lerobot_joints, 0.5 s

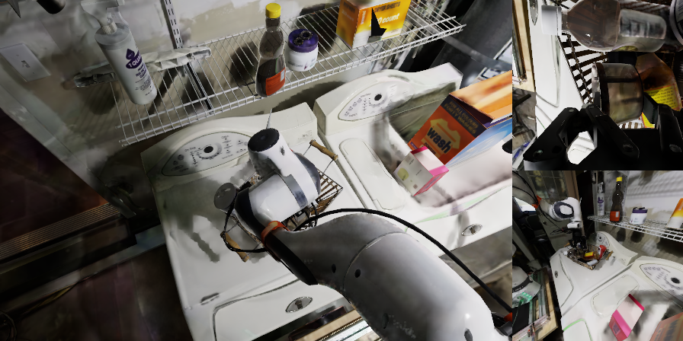R joints -22 -9 23 -135 -11 116 87, 434 -40 131, -18 -23 -96, 97 14 -21, 49. Camera 196 184 909, 45 -20 -87, -40 -91 0
{"j1.pos": -21.9, "j2.pos": -9.0, "j3.pos": 22.6, "j4.pos": -134.8, "j5.pos": -11.1, "j6.pos": 115.7, "j7.pos": 87.2, "grip.pos": 59}

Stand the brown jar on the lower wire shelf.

{"j1.pos": -21.6, "j2.pos": -14.2, "j3.pos": 21.4, "j4.pos": -127.9, "j5.pos": -10.0, "j6.pos": 106.6, "j7.pos": 83.4, "grip.pos": 11}
